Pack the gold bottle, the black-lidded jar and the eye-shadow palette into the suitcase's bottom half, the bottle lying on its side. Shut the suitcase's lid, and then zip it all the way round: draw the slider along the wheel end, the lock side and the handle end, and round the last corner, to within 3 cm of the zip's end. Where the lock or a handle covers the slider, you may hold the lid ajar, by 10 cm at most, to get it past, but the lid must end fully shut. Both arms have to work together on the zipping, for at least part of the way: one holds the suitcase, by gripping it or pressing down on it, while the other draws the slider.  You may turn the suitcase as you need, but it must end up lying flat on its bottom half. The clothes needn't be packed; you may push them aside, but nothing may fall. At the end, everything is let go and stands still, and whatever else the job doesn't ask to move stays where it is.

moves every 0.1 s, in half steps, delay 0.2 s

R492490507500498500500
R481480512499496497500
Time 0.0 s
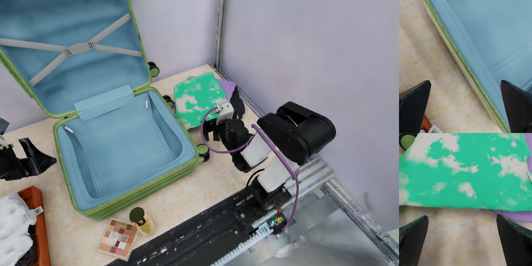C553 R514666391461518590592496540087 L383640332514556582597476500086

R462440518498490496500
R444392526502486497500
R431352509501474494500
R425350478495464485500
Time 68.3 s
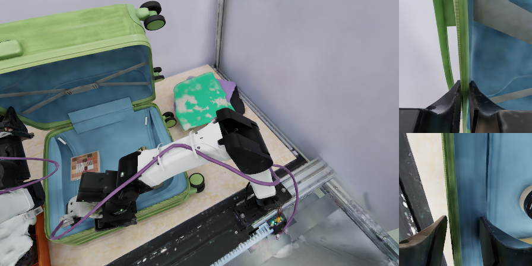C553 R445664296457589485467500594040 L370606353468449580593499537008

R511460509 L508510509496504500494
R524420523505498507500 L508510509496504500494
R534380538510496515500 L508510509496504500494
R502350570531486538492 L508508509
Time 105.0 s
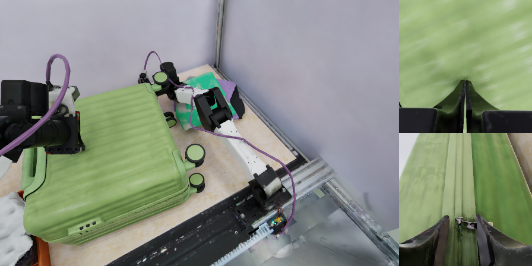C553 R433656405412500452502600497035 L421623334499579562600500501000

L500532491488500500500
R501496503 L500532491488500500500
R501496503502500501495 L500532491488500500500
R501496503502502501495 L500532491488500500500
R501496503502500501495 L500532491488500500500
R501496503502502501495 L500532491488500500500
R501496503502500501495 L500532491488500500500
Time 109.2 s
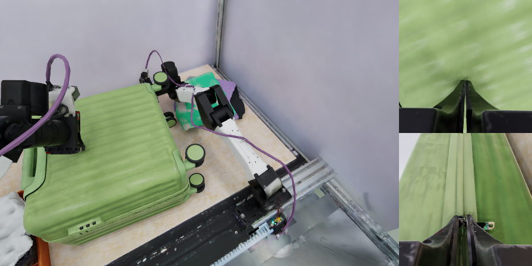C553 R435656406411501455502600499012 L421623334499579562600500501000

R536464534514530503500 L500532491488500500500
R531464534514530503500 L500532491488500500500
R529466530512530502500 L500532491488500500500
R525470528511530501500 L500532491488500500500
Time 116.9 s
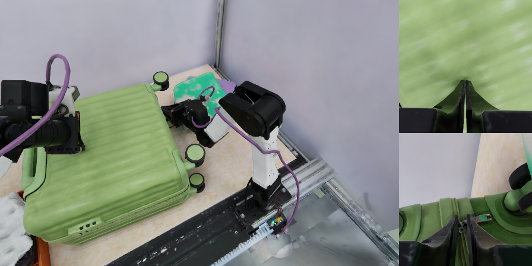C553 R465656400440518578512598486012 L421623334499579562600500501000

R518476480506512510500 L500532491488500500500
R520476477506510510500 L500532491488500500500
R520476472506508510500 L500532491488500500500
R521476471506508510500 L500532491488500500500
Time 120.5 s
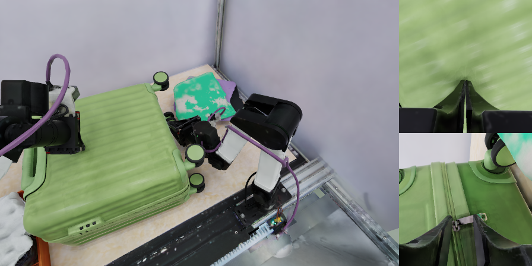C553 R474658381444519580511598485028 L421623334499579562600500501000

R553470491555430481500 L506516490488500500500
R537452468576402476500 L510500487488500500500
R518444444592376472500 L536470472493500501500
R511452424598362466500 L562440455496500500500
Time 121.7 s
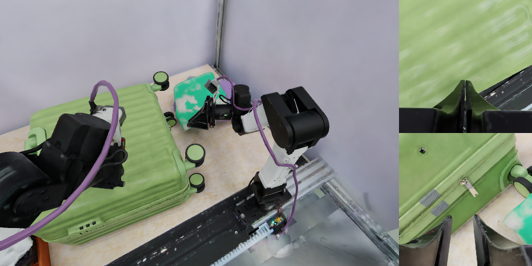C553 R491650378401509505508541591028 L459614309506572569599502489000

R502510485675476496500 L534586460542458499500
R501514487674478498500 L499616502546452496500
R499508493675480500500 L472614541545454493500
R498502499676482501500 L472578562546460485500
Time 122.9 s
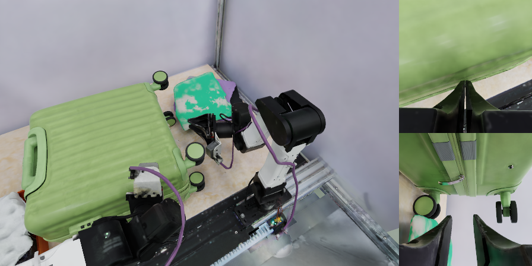C553 R491653377400510500490401506028 L470644307490553584599504509000

R461490588 L469468627517488503500
R460500590 L466462633516488504500
R456508594495500497500 L465458634517490503500
R453510600493500496500 L462454635517490503500
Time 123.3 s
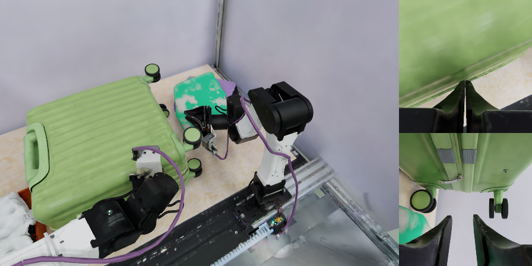C553 R486652388400509500491400499028 L470645319492554584600501509000

R452510601491500495500 L462450632518490501500
R452510601489500496500 L460450631518488501500
R452512597489502496500 L459448624518488501500
R452514592487502495500 L458446619520488502500
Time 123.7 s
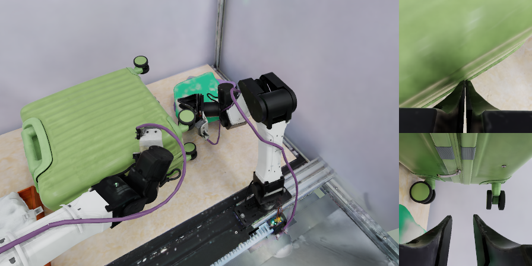C553 R479651403400508500492400496028 L469646334493555583600502508000

R455516583485502494500 L458444607520486502500
R456514578485502494500 L457444600521486500500
R462514566485502494500 L457442579521486500500
R466516559485502494500 L458442561521484500500
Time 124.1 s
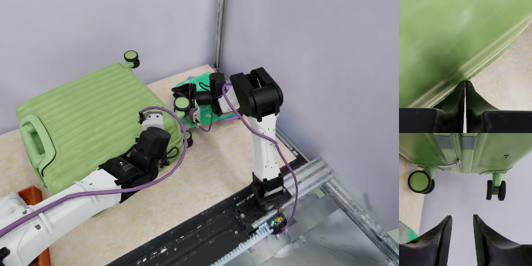C553 R472651418400508500492400495028 L468647346493556583600502507000

R468520540484494496500 L459442548521484500500
R467520525486486497500 L459442544521484500500
R450522511487468499500 L468440532521484500500
R433524496486450501500 L478438522521484500500
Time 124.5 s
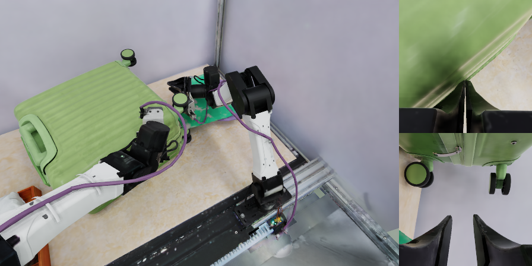C553 R467652427400508500492400496028 L468647350494556583600502506000

R435520481487448502500 L493424505518484501500
R447518463487452499500 L505408487516486500500
R474516457483466497500 L509360484505492498500
R488508468486478497500 L508328477492502498500
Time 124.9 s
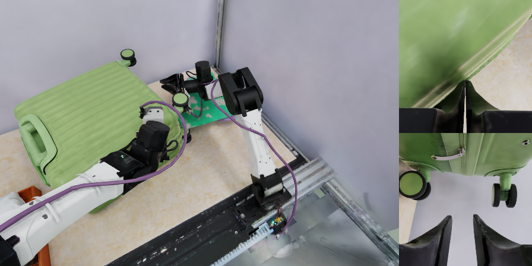C553 R458654431402507483494400494028 L468646350493555583600503506000

R498506478488488498500 L473322487482506495500
R500508484488492498500 L441358487472510496500
R501504487489492499500 L393454494466510504500
R500504488489492499500 L365522506462510511500
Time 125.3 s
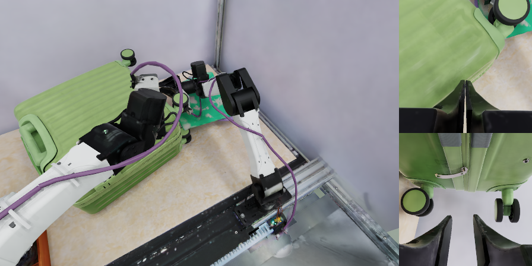C553 R456655427404507474494400496028 L468616353494549587600497509000

R499504490489494499500 L362550511466512511500
R498502495494496499500 L373536522476514505500
R499502497 L383516532484514500500
L389504538490516497500
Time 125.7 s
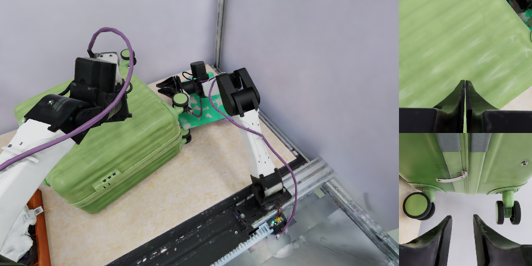C553 R456655426404506472494400498028 L443612358488558580599501514000

L411512532496516495500
L434530520496518495500
L464548507498518495500
L483560506498518495500
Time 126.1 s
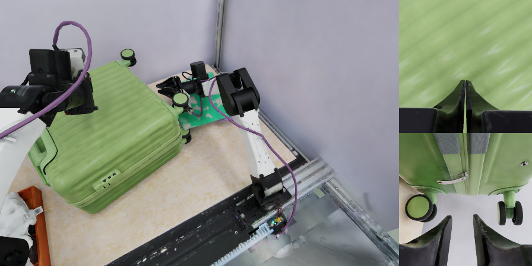C553 R456655426405506471493400501028 L419615365485562577599503516000

L497556505501518494500
L502534504504516493500
L506536494498512495500
L511536485491510495500
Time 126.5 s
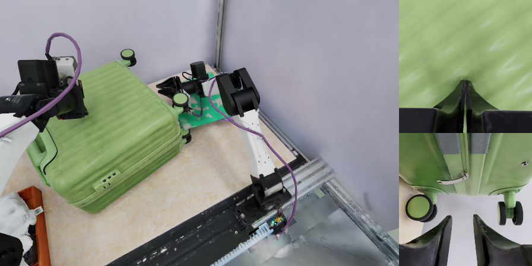C553 R456655426405506471493400501028 L412621367488560579599503513000

L516538479487508495500
L518538476484508496500
L518538476484508496500
L518538476484508496500
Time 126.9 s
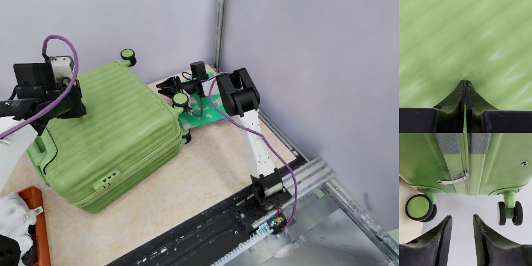C553 R456655426405506471493400500028 L411621369489557582599502511000

L518538476484508496500
L517536478484506496500
L517536478484506496500
L516534479484504496500
L514534480484504496500
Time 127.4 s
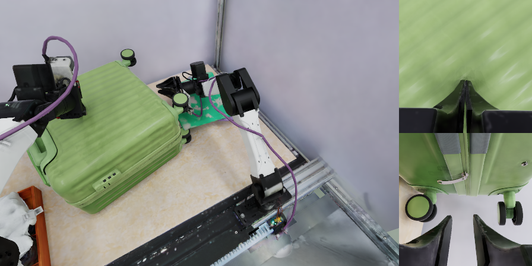C553 R456655426405506471493400500028 L411621369490556582599502510000

L512532479484502496500
L512532479484502496500
L510532478484502496500
L510532478484502496500
L510532478484502496500
L510532478484502496500
L510532478484502496500
L512532479484502496500
L510532478483502497500
R490500494 L510532478483502497500
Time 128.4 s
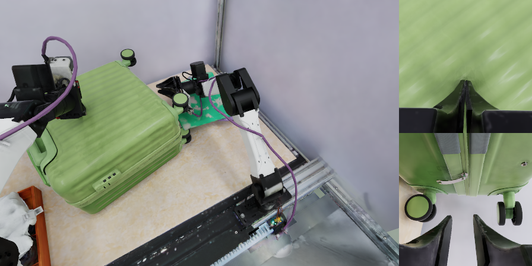C553 R456655426405506471494400500028 L411621369491556582600502510000

R479502488 L510532478483502497500
R462504481498498499500 L509532480484502496500
R452510475497496498500 L512532479484502496500
R449516473493496496500 L512532479484502496500
R451516477493498496500 L509532480483502497500
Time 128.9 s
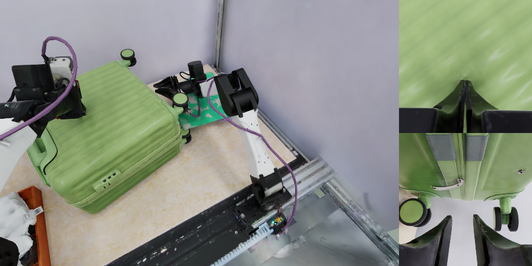C553 R452654424405506469495400497028 L411621369491556582600502510000

R461510484495502497500 L509532480483502497500
R472504489497504498500 L509532480483502497500
R481500494497506498500 L512532479483502497500
R485504494495506497500 L510532478484502496500
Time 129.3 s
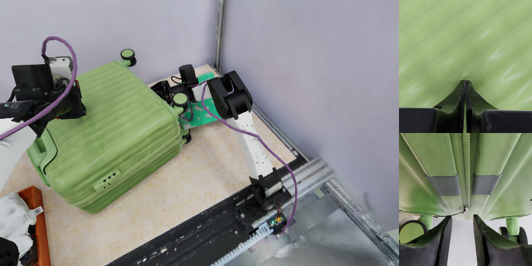C553 R444656419406506465494400498028 L411621369491556582600502510000

R490508494493506496500 L510532478484502496500
R492512491493504496500 L510532478483502497500
R494514490493504496500 L512532479483502497500
R497516489493502496500 L510532478483502497500
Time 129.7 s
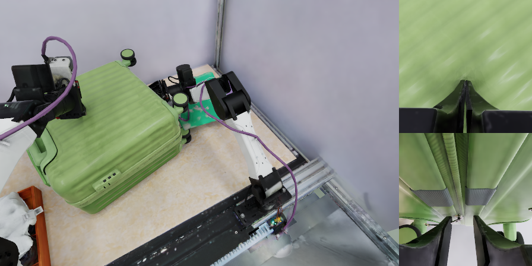C553 R442654418406506466495400497028 L411621369491556582600502510000

R500516491491502495500 L510532478483502497500
R502516492491500495500 L509532480483502497500
R506516494491500495500 L512532479483502497500
R508516498491500495500 L512532479483502497500
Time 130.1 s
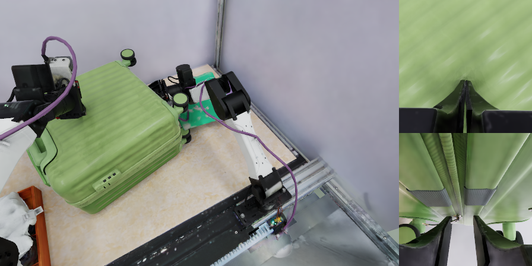C553 R442654419406506467495400496028 L411621369491556582600502510000

R508516498491500495500 L512532479483502497500
R508516498491500495500 L510532478483502497500
R506516497491500495500 L510532478483502497500
R506516497491500495500 L510532478483502497500
R506514497493500496500 L509532480483502497500
R506512497495500497500 L509532480483502497500
R506508497 L512532479483502497500
R505506498 L509532480483502497500
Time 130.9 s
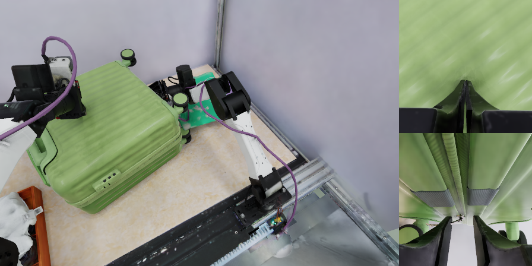C553 R442655418406506467494400498028 L411621369491556582600502510000

R504504498 L509532480483502497500
L510532478483502497500
R502496501 L512532479483502497500
R502494501 L510532478483502497500
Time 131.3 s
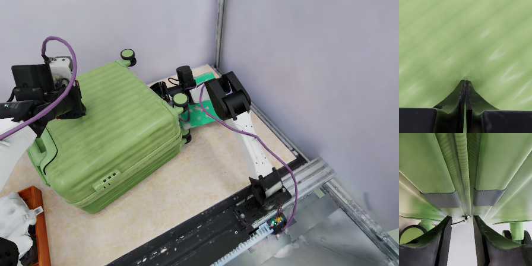C553 R442657418406507467493400501028 L411621369491556582600502510000

R502494501 L509532480483502497500
R502494501 L512532479483502497500
R500494500 L510532478483502497500
R500494500 L509532480483502497500
R500494500 L509532480483502497500
R499494502 L512532479483502497500
R500492500 L509532480483502497500
R499492502 L509532480483502497500
R499492502502500501495 L510532478483502497500
R499492502502500501495 L510532478483502497500
R500492500502500501495 L512532479483502497500
R499492502502500501495 L512532479483502497500
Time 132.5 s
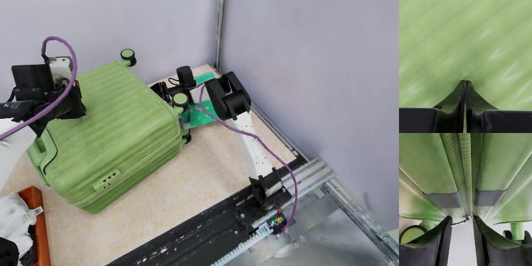C553 R442657418406506467493400501026 L411621369491556582600502509000

R499494502502500501495 L510532478483502497500
R500494500500500500495 L509532480483502497500
R500496500498502499495 L509532480483502497500
R500496500498500499495 L509532480483502497500
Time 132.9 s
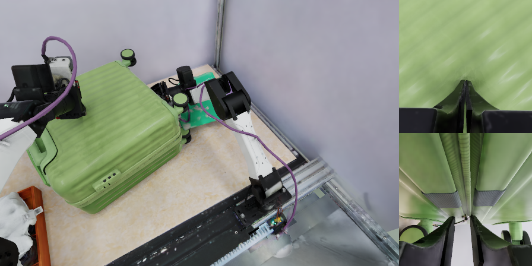C553 R442656418406506467494400499020 L411621369491556582600502509000

R500498500498502499495 L509532480483502497500
R502500501497502498495 L510532478483502497500
R502502501497502498495 L512532479483502497500
R502502501497502498495 L511532481483502497500
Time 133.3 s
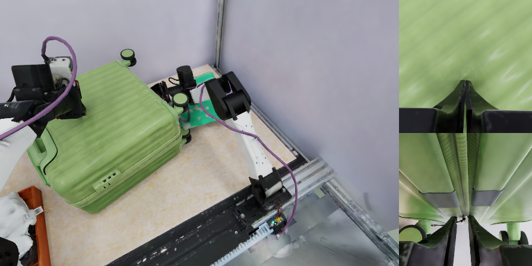C553 R442656418406506467494400498015 L411621369491556582600502509000

R500504500497502498495 L509532480483502497500
R500504500497502498495 L509532480483502497500
R500504500497502498495 L509532480484502496500
R502504501497502498508 L512532479484502496500
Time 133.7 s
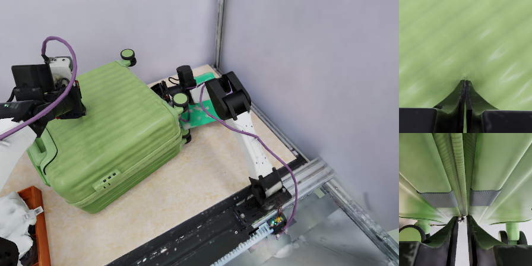C553 R442655418406506467494400498012 L411621369491556582600502509000

R501504503 L512532479483502497500
R499504502 L509532480483502497500
L509532480483502497500
L512532479483502497500
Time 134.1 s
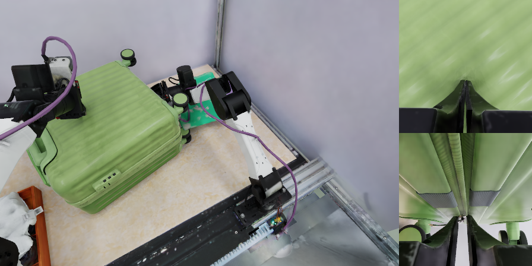C553 R442655418406506467494400499012 L411621369491556582600502509000

L512532479483502497500
L512532479483502497500
L509532480483502497500
L511532481483502497500
L511532481483502497500
L509532480483502497500
L510532478483502497500
L509532480483502497500
R505488496503498502504 L509532480483502497500
R507476492509498505500 L509532480483502497500
R513470485510498506500 L509532480483502497500
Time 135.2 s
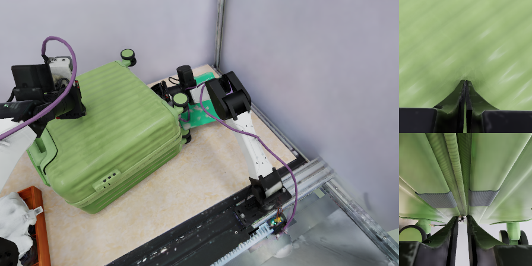C553 R442655418406506467494400499012 L411621369491556582600502509000

R519466479512498507500 L512532479483502497500
R524464470514496508500 L511532481483502497500
R527460465515494511500 L509532480483502497500
R532462456516492512500 L511532481483502497500
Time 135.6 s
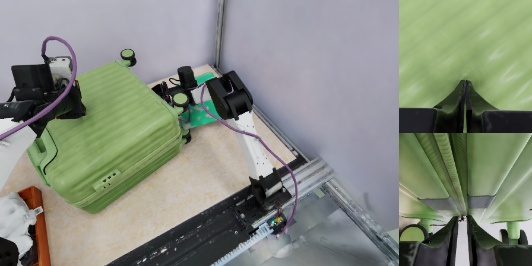C553 R444655416405507469493400500012 L411621369491556582600502509000

R537464452516490512500 L512532479483502497500
R540466449515488511500 L509532480483502497500
R541466448515486511500 L509532480483502497500
R543468444516486512500 L512532479483502497500
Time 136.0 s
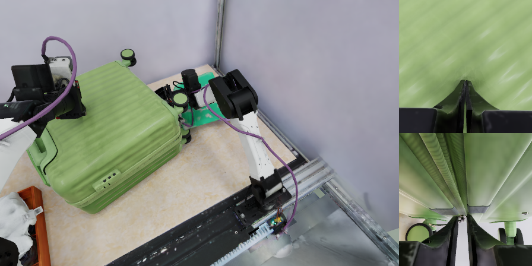C553 R448655412404508472492400501012 L411621369491556582600502509000

R544470442516486512500 L509532480483502497500
R545470441515486513500 L509532480483502497500
R543472441515484513500 L509532480483502497500
R544472442515484513500 L509532480483502497500
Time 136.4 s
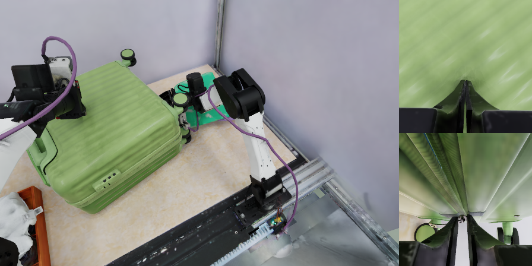C553 R454655406404509473490400502013 L411621369491556582600502509000

R544474440515484513500 L512532479483502497500
R546476439514484512500 L509532480483502497500
R547476437515482513500 L509532480483500497500
R547478437514482512500 L509532480483500497500
